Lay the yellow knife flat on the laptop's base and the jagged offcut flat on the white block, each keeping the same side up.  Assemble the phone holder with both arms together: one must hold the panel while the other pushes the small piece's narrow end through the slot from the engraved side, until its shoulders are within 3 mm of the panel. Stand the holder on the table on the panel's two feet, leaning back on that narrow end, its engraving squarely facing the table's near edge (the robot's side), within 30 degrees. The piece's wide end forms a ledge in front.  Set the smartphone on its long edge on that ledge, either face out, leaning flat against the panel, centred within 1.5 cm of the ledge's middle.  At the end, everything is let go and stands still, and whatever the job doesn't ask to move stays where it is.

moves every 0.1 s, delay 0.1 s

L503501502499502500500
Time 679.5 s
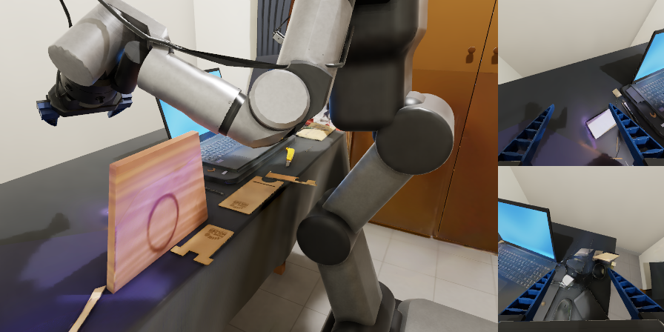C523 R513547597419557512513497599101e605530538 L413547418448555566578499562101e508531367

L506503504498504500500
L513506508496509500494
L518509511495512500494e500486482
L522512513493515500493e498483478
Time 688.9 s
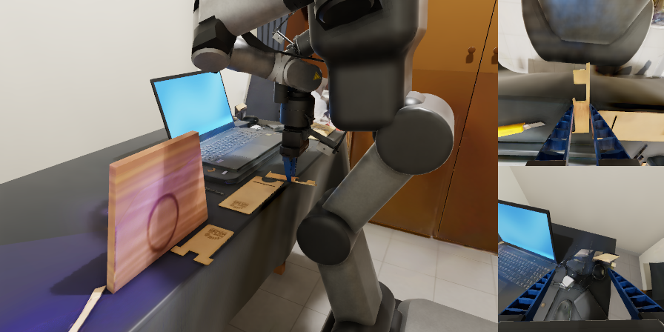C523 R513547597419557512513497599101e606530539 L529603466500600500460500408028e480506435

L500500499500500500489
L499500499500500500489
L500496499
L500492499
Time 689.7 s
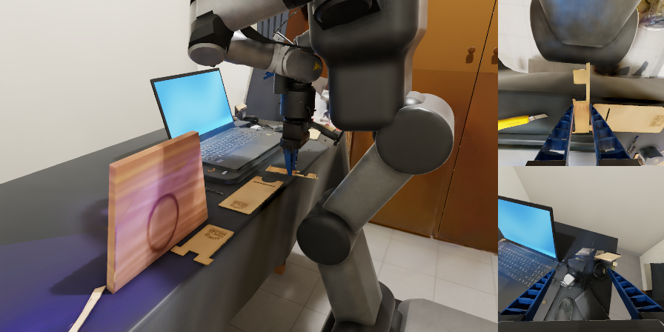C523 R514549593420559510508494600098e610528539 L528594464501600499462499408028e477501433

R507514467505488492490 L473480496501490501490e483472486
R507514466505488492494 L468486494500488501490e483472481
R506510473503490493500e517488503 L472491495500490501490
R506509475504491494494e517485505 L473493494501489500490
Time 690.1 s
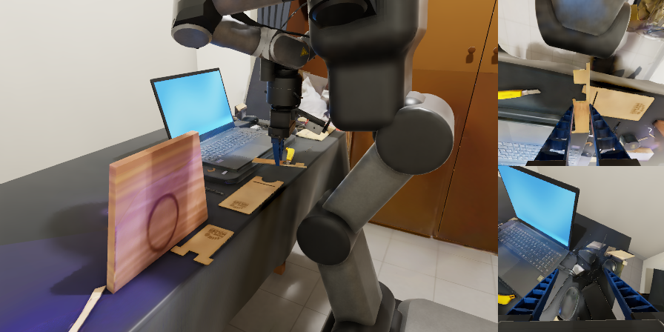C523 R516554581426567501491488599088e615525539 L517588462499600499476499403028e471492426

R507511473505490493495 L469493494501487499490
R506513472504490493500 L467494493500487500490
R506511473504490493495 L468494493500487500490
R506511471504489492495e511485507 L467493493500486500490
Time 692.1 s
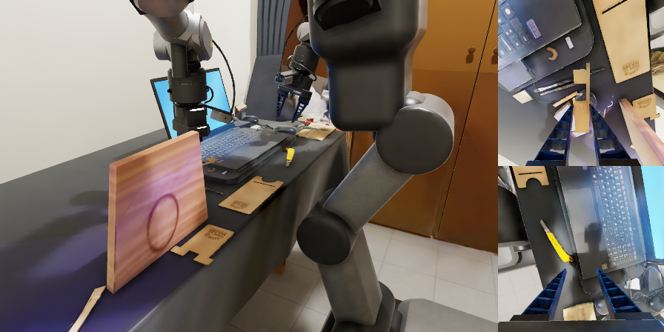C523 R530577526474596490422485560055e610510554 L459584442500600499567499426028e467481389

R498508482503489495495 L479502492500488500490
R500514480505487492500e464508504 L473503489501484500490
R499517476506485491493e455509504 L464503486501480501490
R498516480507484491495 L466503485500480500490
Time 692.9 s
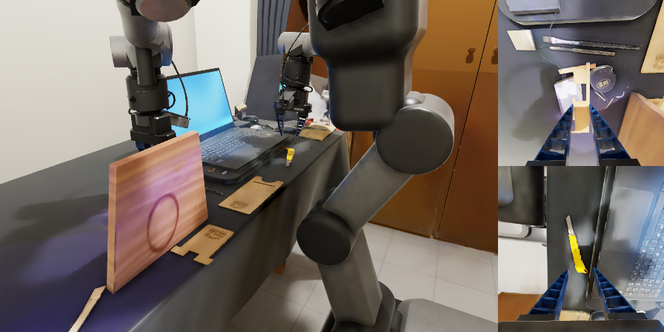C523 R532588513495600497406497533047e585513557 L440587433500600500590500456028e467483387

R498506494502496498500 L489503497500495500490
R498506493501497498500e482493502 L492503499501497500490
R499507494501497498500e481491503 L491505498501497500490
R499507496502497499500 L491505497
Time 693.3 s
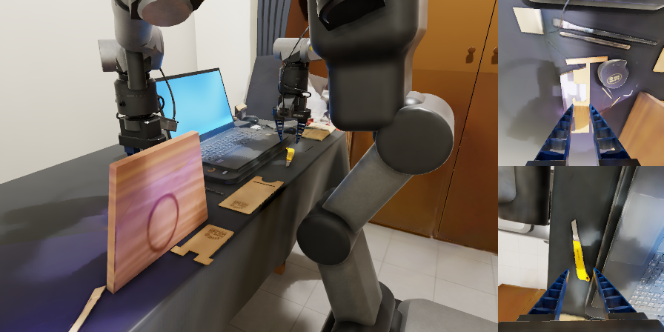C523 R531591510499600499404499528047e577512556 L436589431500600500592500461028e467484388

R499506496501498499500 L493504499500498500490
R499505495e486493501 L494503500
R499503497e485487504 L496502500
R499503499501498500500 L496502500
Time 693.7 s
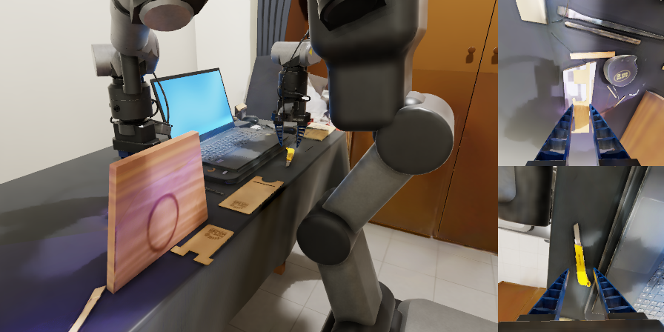C523 R531593508500600499403500526047e573511556 L434590430500600499593500463028e467486389

R499504499 L495504500
R499505497 L495504500e501508500
R499503498e489492501 L498502501
R500501499e490490502
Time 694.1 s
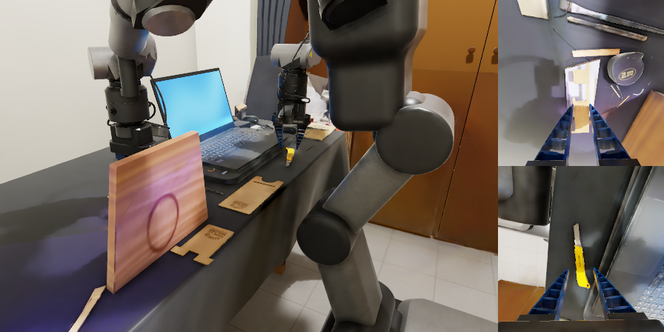C523 R532595507500600499403500525047e571509557 L432592430500600500593500463028e468487389

R499499502
hold
hold
hold
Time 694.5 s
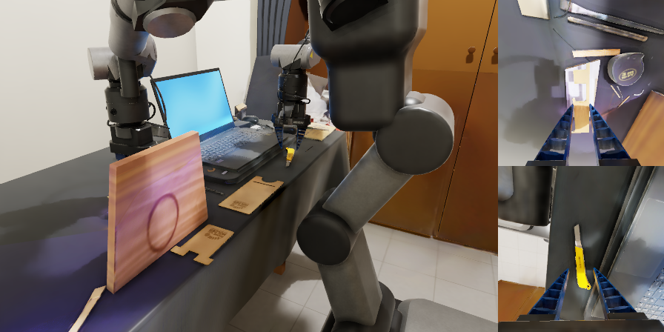C523 R531594508500600500403500525047e569507557 L432592430500600500593500463028e468488389

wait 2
R500503501500499500493 L501503500500501500490
R501506502500498500493 L502505500500503500490
R502512503500498500494 L503510501500504500490
R503517504500497499500e494495501 L503513501500504500490
R504516503e492494500 L503513499
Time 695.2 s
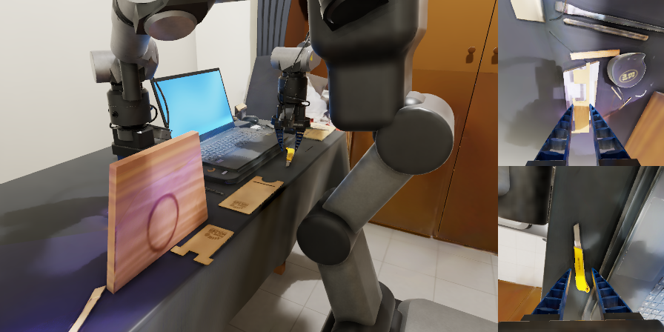C523 R532599508500600499402500522038e569507557 L433595431500600500591500459028e468490389

R501512504 L501510498
R499508502 L500507499
R500505500 L500504499
R501503499500499500491 L500502499
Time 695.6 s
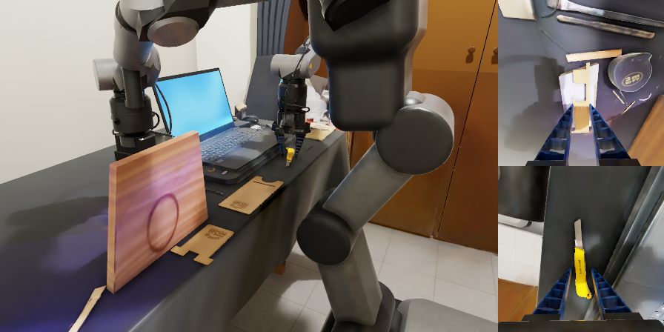C523 R532602510500600500402500521038e567506557 L434598431500600500591500458028e468491390

R501502499500499500491e496497500
R500501499500500500495e496496500
hold
hold
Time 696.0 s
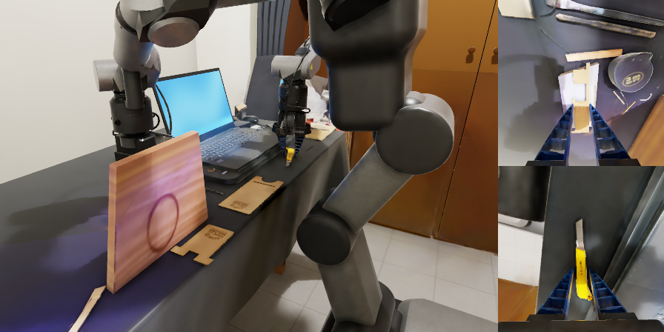C523 R532602509500600500402500521030e567506557 L434598431500600500591500458028e468492390

hold
R500500500500500500477 L500500500500501500520
R500500500500500500477 L500500500500501500520
R500500500500500500488 L500500500500500500514
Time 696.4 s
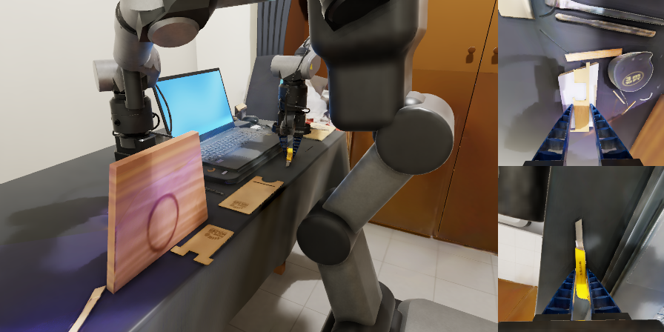C523 R532602509500600500402500520014e566506557 L434598430500600500591500458045e468491390

R500500500500500500494
R500500500500500500494
R500500500500500500494
hold
R500496500 L500496500
R500493500 L500492500
R499483501 L505485502500500500513
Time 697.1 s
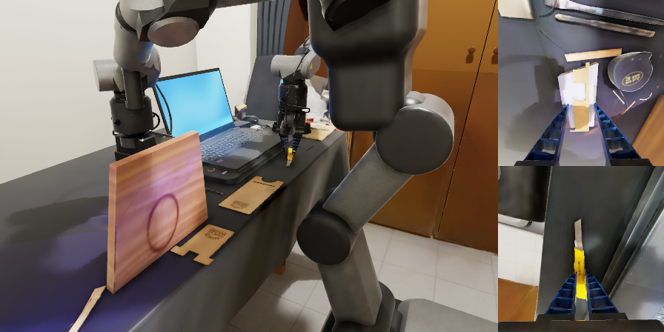C523 R532601509501600500402501520014e566505557 L434597430500600500591500458046e468490389

R497476502 L510480504500500500513
R489475504e491478506 L519479508500501500518
R483477507e488476505 L526481510500501500511
R484483508 L523487509501502500506
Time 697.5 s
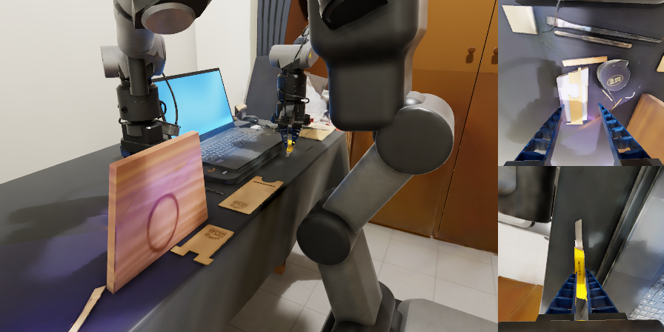C523 R530592510501600499402501520014e564500559 L441590433501600500591499458068e468486387

R480488510 L523489508500502500510
R474491512 L529490509500501500510
R468491513 L534490513500502500506e501499496
R480494507e489488498 L520494506e501501496
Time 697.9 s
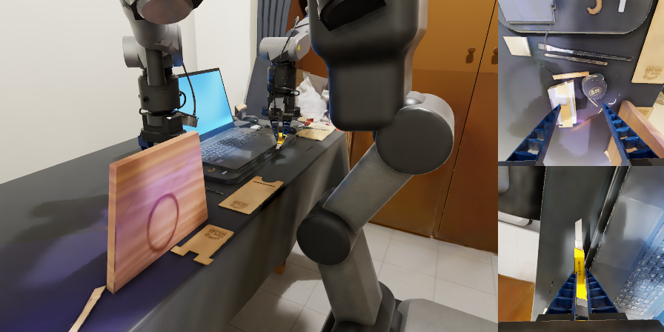C523 R521589514501600500402501520014e560495559 L452586437500600500590500457077e468483385

R480497507e489489498 L521494508501501500508
R477499511 L528493509500501500508
R470499513 L535492511500502500505
R475500509 L535496509500502500509
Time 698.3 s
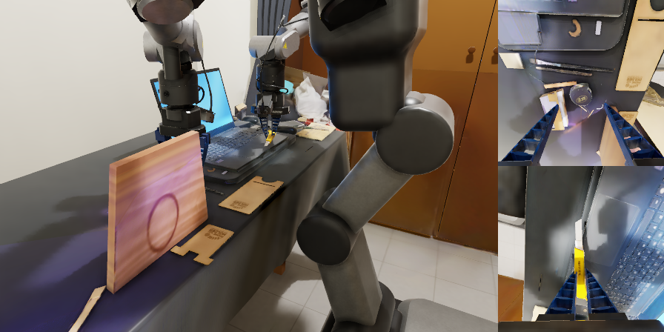C523 R513588517501600500402501520014e556492557 L463583440500600500590500456085e468483385

R479501507 L537500506500502500508
R483502506 L536502505500502500505
R487502504 L536505503500502499508
R491502502 L536508501500502499508
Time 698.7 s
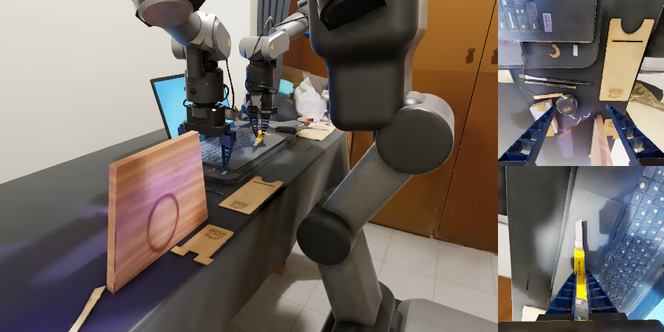C523 R506589520501600500402501521014e553493556 L477584443500600501589500455096e468485387

R493501501 L537509499500502500505
R496500501 L524505499
R498499500 L523507499
Re497493500 L524510500
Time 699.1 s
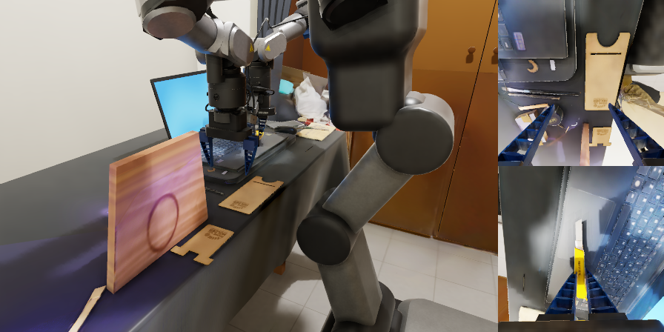C523 R505590520501600500402501521014e552493555 L487587443499600501589501454100e468489390

Re497493500 L529510499499502499500
R499499502 L520507499
L515507499
L512507498
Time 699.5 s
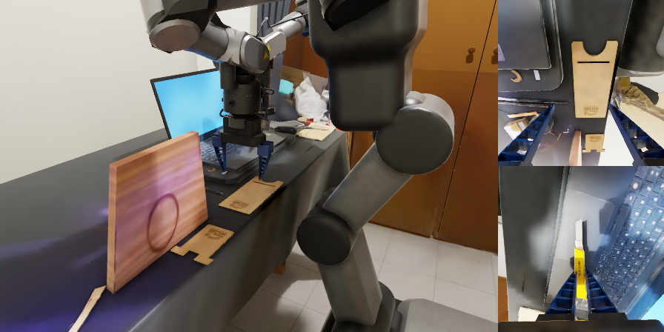C523 R504589520500600500402500520014e551492555 L496591443500600500588501453100e468494393

L511506498
L509505498
L508505499e499498507
L507504499e498496508
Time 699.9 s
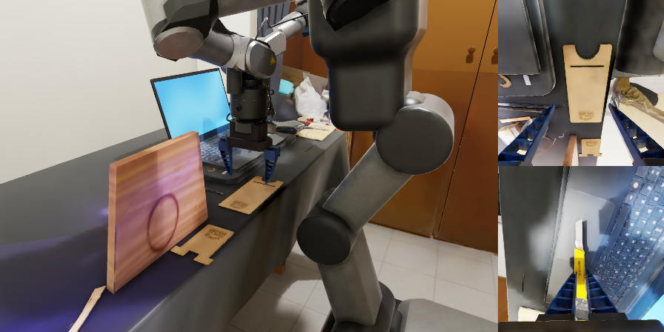C523 R504590520500600500402500520014e551492555 L500593443500600500588500453100e469496394

L504503500
L504504499
L504505499
L503503499
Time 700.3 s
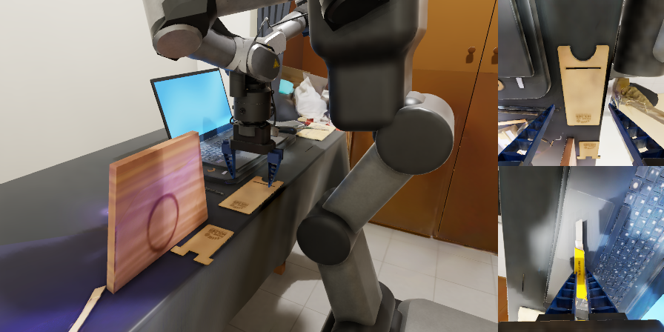C523 R504590520500600500402500520013e551492555 L501595442500600500588500453100e468496396

hold
hold
hold
R500503500
R500506500
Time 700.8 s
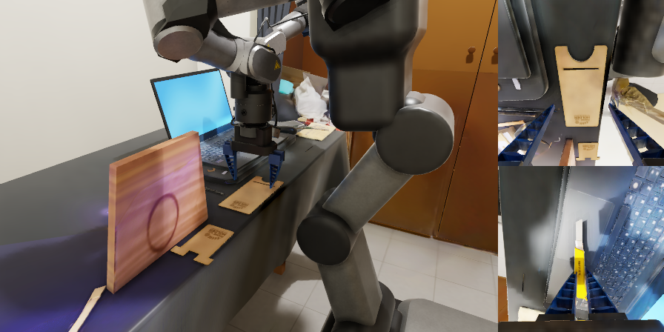C523 R504590520500600500402500521013e551492555 L502595442500600500588500453100e468497396

R500510500
R501513498
R502510498 L500503500
R502506498 L500506500e499499505
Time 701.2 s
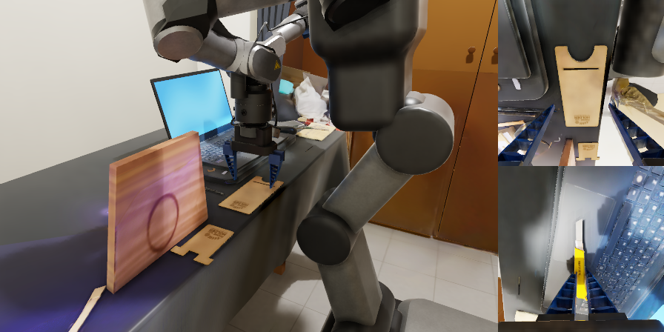C523 R504593521500600500402500521013e551493554 L501595443500600500588500453100e469497397

R500503499500499500529 L502512500e500503505
R500502499500499500529 L501515500
R501501498500500500521 L501514500
R501501498 L501511499
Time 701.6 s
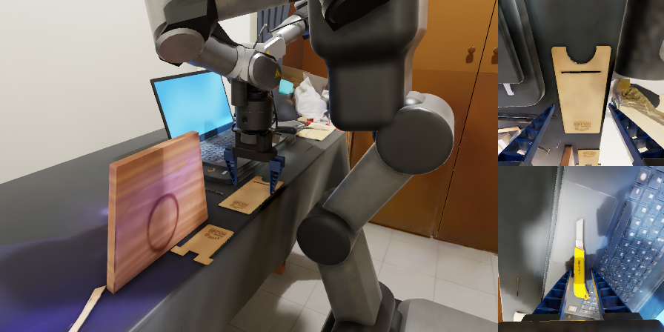C523 R504594521500600500402500521041e551494554 L502601443500600500588500453100e469499398

R501497498 L501507500
R501493498 L501505499
R500489499 L500503500
R498488501
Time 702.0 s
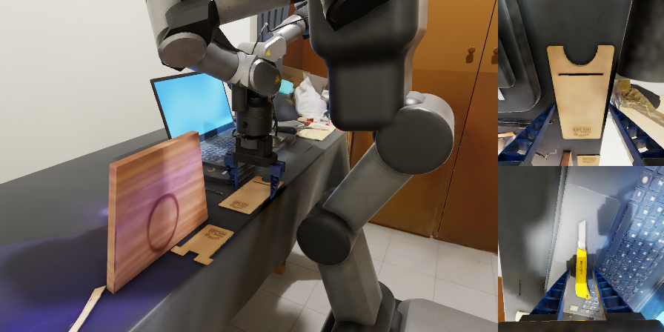C523 R505592520501600500402501520042e551493554 L502603443500600500588500453100e469501398

R498489501
R499491501 L500501499
R499492500
R499492500
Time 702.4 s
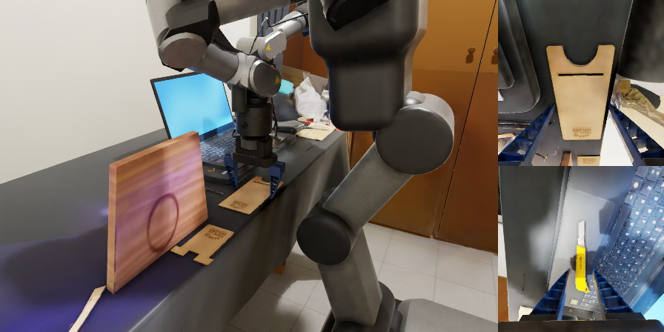C523 R504589520501600500402500520042e551491555 L502603443500600500588500453100e469501398

R499492500
R499492501
R499495500
R498497500
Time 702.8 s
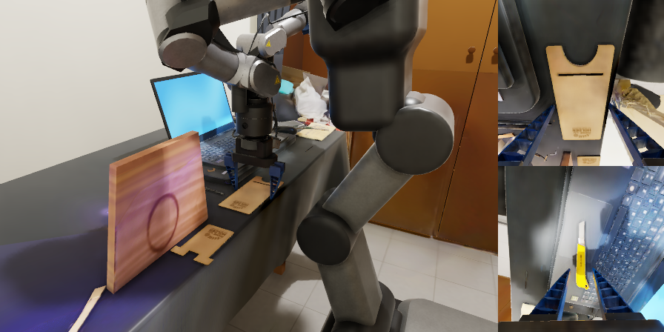C523 R504587520500600500402500520042e551490555 L502603443500600500588500453100e470501398

R499498500
hold
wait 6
L500500500500501500496
hold
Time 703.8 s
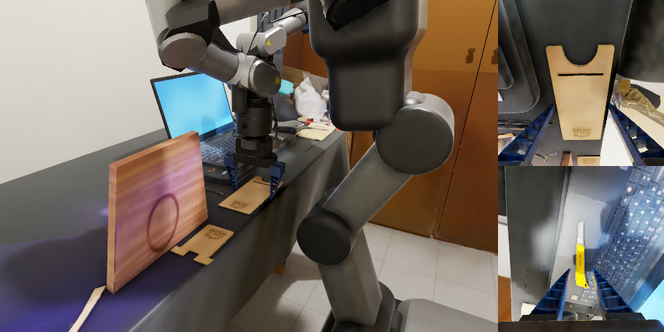C523 R504586520500600500402500521042e551490555 L502603443500600500588500452100e470501398

L500500500500500500477
L500499500500500500479
L499500500500500500488
L500500500500500500489
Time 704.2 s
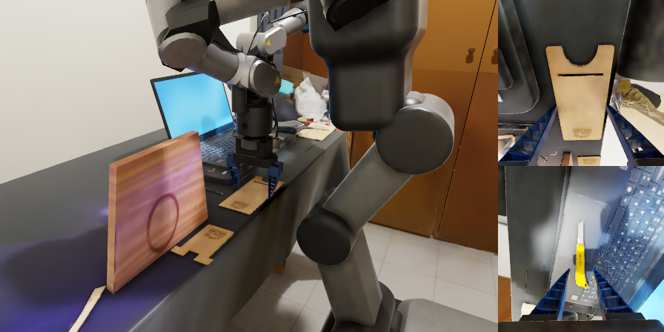C523 R504586520500600500402500521042e551490556 L502603443500600500588500452089e469500399

L500500500500500500489
L500500500500500500489
L500497501
L500494501
L501487504500501500490
L502481507500502500490
L502476514501507501490
L502474518501510502490
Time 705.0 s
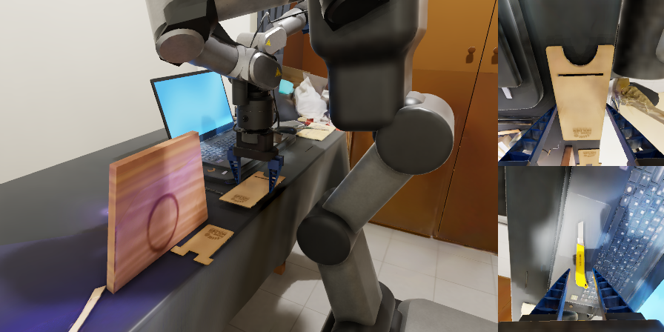C523 R504586520500600500402500521042e552489556 L503597444500600499586500448089e468497401

R500499500498501500500e499494501 L503474522501515503490
R500497501497502499500e501493502 L503475524501519503490
R500494504495506498500 L501480522501520503490
R500492502491509497500 L498484519501519503490
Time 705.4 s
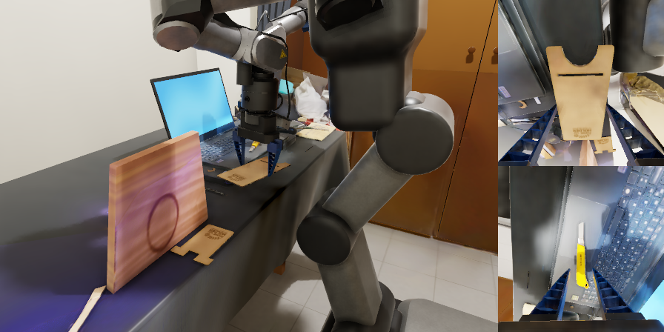C523 R505585520502600496403503524042e553488556 L503588452496600500571503429089e467492409

R499489503488511496500 L497489513500519503490e499479520
R500488503486513496500 L495492510500520503490e499479517
R499487504486514496500 L493494508500520503490
R500488504487514495500 L494495507500519503490
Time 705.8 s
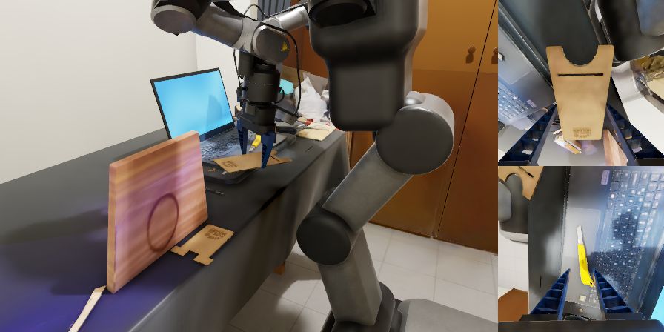C523 R505579521506597477408515538042e556487559 L501585456492600502548505412089e467486416

R499488502487514495500 L494496507500519503490
R499489502486514496500 L495496507501520503490
R498491500486514496500 L495495508501520503490
R497494498486514495500 L495495507500520503490
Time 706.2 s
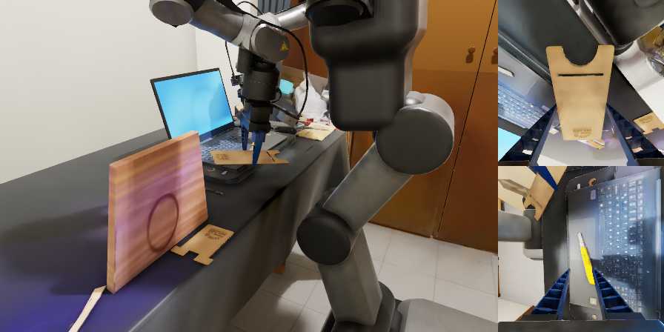C523 R505574521507590457418530550042e560489560 L499583459489599505521507402089e467482418

R495497493486514495500 L494495507500519503490
R494499490486514496500 L494495507500519503490
R494500488486513496500 L494495507500519503490e499500495
R494500489486513495500 L494495507500519503490e498502493
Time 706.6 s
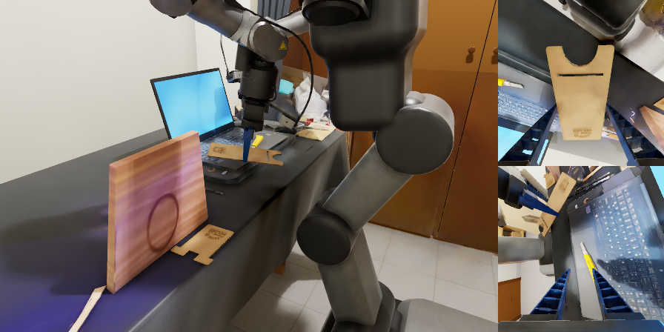C523 R503573517502580439431545557042e561493560 L495582462486599508492507401089e467479418

R494500488486513495500 L495495507500519502490
R494500488486513495500 L495495508501519503490
R494500489486513495500 L494495508501519503490
R494500489486514495500 L495495507500519503490e498501491
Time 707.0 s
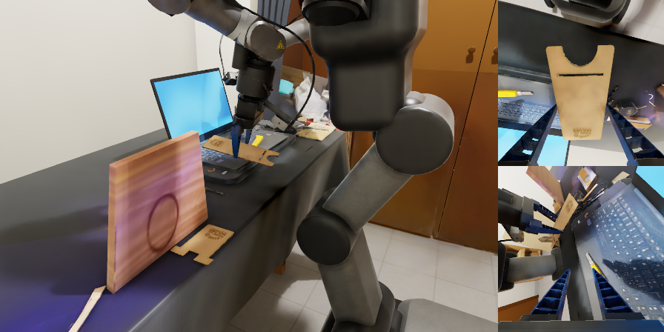C523 R501572513496566425445561557042e562498558 L493580465485598512464506407089e466479416

R494500489486514495500 L493494507500519503490e498503489
R494500489486514495500 L495495507500519502490
R493500489486514495500 L495495508501519503490
R493501489486513495500 L493495508501519503490
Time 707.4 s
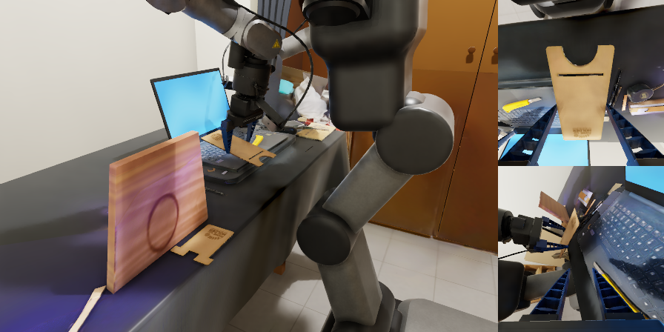C523 R498571508485551415460576552042e565504557 L490579468484597517439504421088e466478413

R494501489486513495500 L494495507500519503490e498501489
R494500489486514495500e510512497 L493495507500518503490e498504487
R494500490486514495500 L495496507500518502490
R496502490487513495500 L494495508501518503490
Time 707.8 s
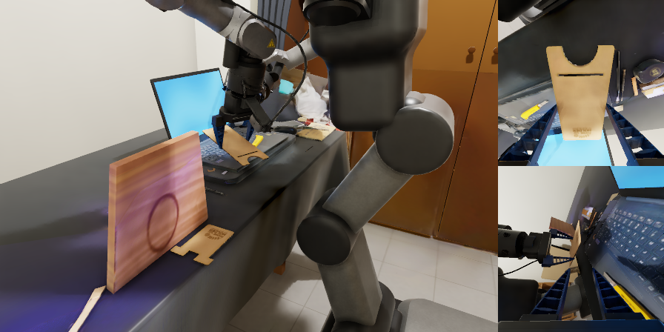C523 R496569504472534410475587541042e569510555 L488577470486597521419501442088e466477409

R495502489487513495500 L493495507501518503490
R494501487487512495500 L493495507500519503490e499499490
R493502485490510496500 L493495506500517503490e499502490
R491503483492507497500 L495496506501513502490
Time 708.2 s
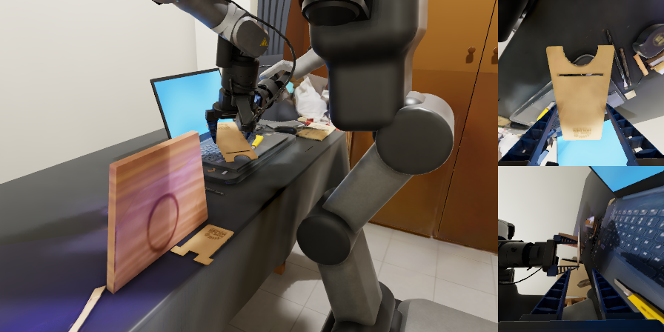C523 R493570499459522412486594530042e573515553 L485576472488596524406497466088e465475407

R490503481495504498500 L497497505500509501490
R490504483498502499500 L498498503500505501490
R493503485 L499498502500503501490e500505496
R496503491 L500499501e500507495
